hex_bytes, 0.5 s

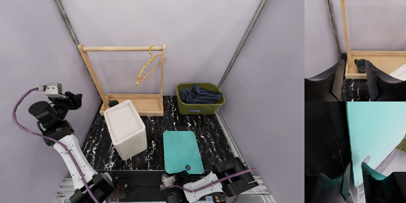R 192 856 177, 2 71 70, 2 -70 71, 22. L -398 412 438, 0 -9 100, 100 1 0, 39. Camera 869, -1 73 69, 100 1 0

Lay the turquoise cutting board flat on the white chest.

7FF81185B80A8127F4FFF8008008008008008008B1
